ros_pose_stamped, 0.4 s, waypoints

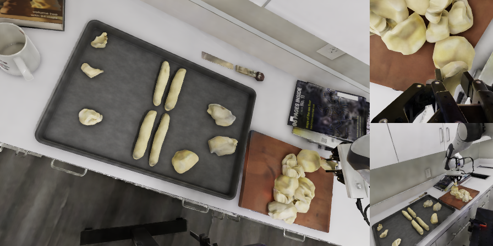R 427 -489 127, 0 -13 -99, 100 3 0, 31. Camera 449 200 724, 19 -32 -93, -7 -95 32
pose: {position: {x: 0.4271, y: -0.4891, z: 0.1272}, orientation: {x: 0.696, y: 0.715, z: -0.048, w: 0.047}}
gripper: {position: 0.0307}

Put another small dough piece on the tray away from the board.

pose: {position: {x: 0.4915, y: -0.3354, z: 0.1222}, orientation: {x: 0.690, y: 0.718, z: -0.041, w: 0.079}}
gripper: {position: 0.0000}
